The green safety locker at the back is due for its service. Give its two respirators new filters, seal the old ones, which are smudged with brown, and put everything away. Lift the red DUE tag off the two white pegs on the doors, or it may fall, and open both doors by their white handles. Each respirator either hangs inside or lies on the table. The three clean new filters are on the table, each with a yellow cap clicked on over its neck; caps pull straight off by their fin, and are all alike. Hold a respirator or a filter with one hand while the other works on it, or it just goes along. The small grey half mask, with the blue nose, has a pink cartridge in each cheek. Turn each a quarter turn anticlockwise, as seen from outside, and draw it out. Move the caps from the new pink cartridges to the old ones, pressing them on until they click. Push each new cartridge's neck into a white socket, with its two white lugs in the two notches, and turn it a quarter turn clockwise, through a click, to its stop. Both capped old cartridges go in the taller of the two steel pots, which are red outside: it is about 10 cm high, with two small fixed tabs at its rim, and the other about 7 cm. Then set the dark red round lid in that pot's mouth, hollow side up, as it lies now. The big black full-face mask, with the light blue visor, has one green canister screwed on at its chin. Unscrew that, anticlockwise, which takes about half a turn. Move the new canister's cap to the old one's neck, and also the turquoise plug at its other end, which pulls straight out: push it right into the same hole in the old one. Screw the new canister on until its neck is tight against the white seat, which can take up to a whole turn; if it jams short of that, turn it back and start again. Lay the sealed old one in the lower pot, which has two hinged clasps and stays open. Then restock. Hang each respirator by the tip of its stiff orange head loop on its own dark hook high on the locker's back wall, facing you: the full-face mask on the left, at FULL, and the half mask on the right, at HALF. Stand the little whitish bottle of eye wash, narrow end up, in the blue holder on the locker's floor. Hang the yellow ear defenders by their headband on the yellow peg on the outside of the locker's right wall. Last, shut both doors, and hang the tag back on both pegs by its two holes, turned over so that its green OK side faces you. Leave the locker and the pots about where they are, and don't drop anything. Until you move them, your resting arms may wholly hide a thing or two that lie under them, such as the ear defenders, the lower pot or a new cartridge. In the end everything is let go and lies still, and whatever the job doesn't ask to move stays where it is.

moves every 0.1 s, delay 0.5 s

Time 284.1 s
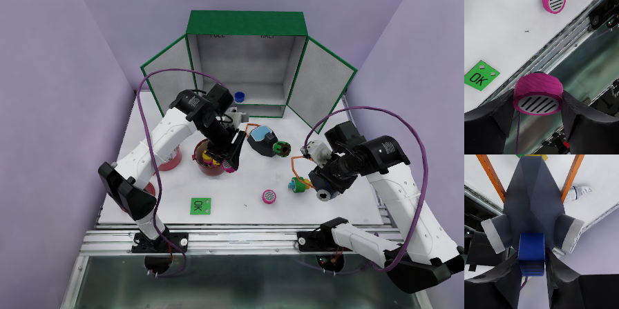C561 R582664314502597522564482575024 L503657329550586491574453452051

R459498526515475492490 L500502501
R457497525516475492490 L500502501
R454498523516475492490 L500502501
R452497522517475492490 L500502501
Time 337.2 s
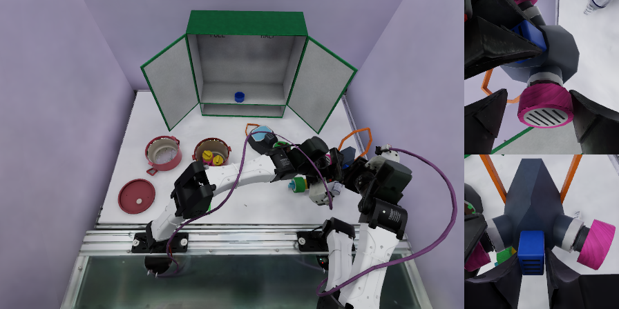C561 R598668328516555582590526465024 L589667334584553508446584506073

R507482522512497490490 L473498465485496504494
R511471532518497485490 L471517453477492508487
R514464539523497481490 L469529444471489511491
R512456541526497480490 L462533444468484513486
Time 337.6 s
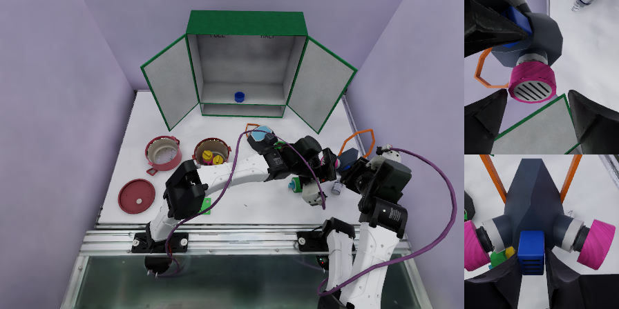C561 R599668328519556580589523462024 L582665333583555508445583504073

R510449540529497479490 L456530452468479513492
R507440537531498480490 L447526465469474513486
R503434533533498481490 L442524472471472513491
R497428528534497483490 L437521482473469512486
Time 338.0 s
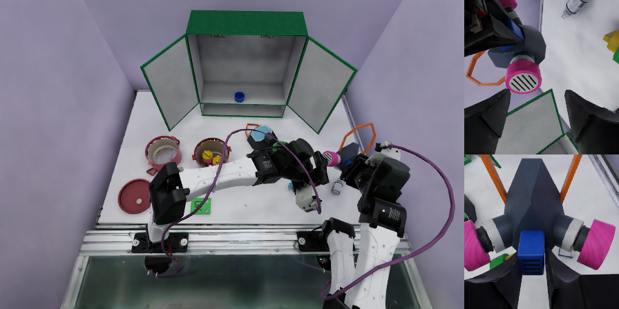C561 R600665332521549585592519467024 L574665324581558504442581490063

R492425523535496484490 L435521489474467512492
R487423516535494486490 L432520496476465511492
R483422511534493488490 L431519501477464510500
R478423506532491490490 L429519507480463509500
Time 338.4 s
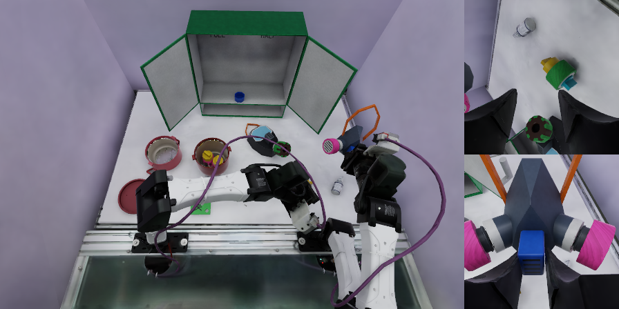C561 R601656342522527594596509475024 L561675309573569498437565458047

R473424502530490491490 L428518514481461508500
R468425499527487493490 L428518517483461507500
R465422496526486494490 L428519518485461506500
R462420496523485495490 L429519519486461505500
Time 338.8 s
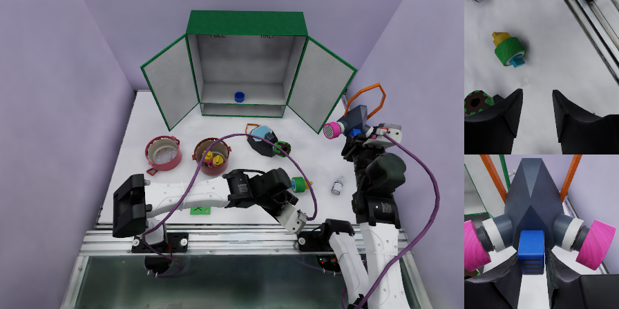C561 R597640348517500599599501483024 L543681305565576500448545427036

R459420496522483496490 L429519519487461505500
R456431503517483498490 L430519519489460504500
R456443510512484499490 L430520518490461503500
R456460520507486500490 L431520516491461503500
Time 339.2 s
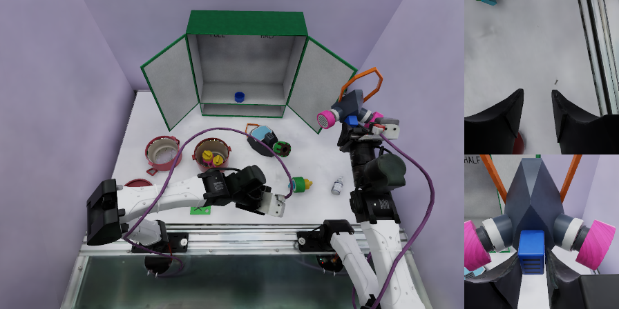C561 R588628352504483598600496495024 L522686309559580508477527407035

R458471527504489501490 L431519515491461503500
R463482530503493502490 L433519513492461503500
R467485531503496503490 L433520511492462503500
R473487530504500505490 L433519507493462503500
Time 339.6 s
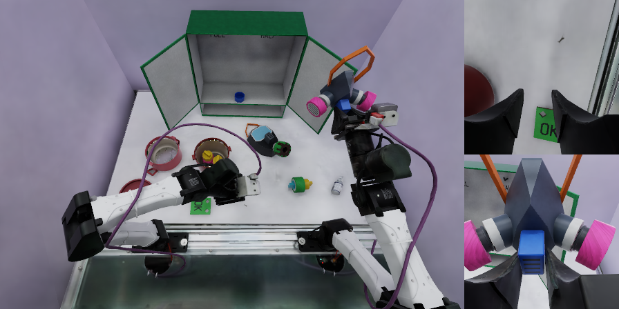C561 R575613354487473595599493511024 L501690317552583521515515402035

R477482529507503506490 L433518505493462503500
R480482529509506508490 L435515501493463503500
R481485529509507508490 L436514499492463503500
R482489528509508509490 L437511495491464503500
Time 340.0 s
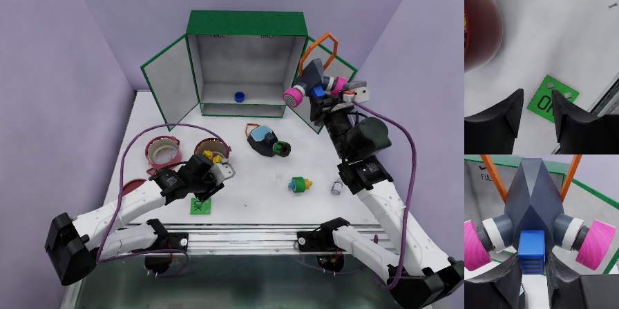C561 R560616367474482595596492525024 L480695323542584534553508415035

R483491528509509509490 L437510492490464503500
R485493525510510510490 L439505489488465502500
R485494523510511510490 L441502486486466501500
R487497520511512510490 L445497486484469500500
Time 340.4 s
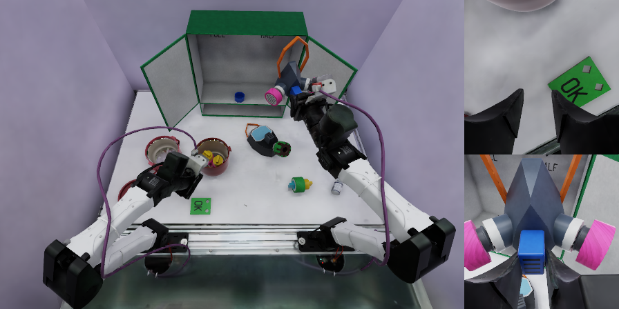C561 R549626378474491596596492525024 L460699327527586544582504443035

R488500518510513511490 L451491489484471498500
R490504516510513511490 L463494492486479497500
R492507514510514511490 L474502492486485496500
R495503515510512510490 L489508492489494496500
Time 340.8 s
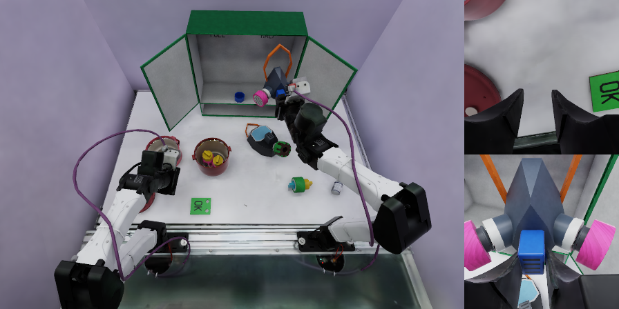C561 R543638387480497598598492520024 L442700328510588547597502476035

R497498516509511510490 L497509496492499497500
R502486516509508510490 L500505498496501498500
R505474516510506510490 L501502499497502499500
R504464511512503510490
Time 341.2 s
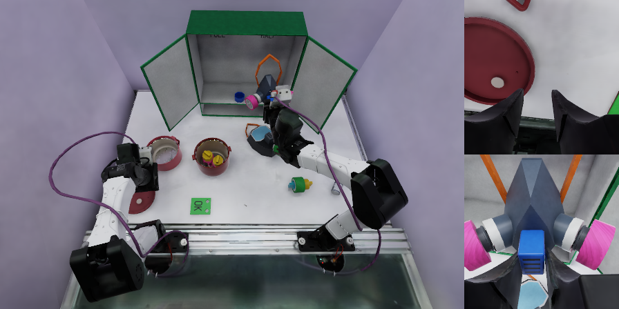C561 R536653394491499600599491509024 L422700326495594534599500514035

R504461508512502510490
R503464505510502509490
R503468505509502508490
R503470504508501508490
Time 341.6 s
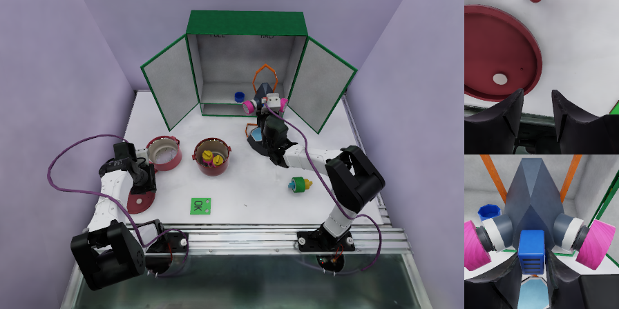C561 R534665398500501600600490500024 L420702324496596528598499519035

R503471504508501508490
R503474503507501507490
R503479502506501505490 L500498500
R503486501504500503490
